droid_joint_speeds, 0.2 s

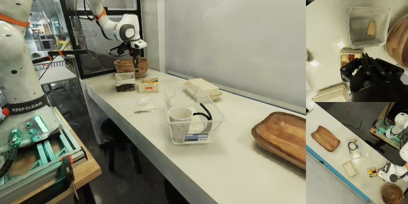R joints 0 27 15 -115 -1 151 51, 620 180 133, 13 14 -98, 60 77 20, 8. Camera 19 -696 406, 57 69 -45, 75 -66 -6

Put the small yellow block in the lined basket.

[-0.02, 0.10, -0.16, 0.28, -0.11, -0.37, 0.08, 0.97]
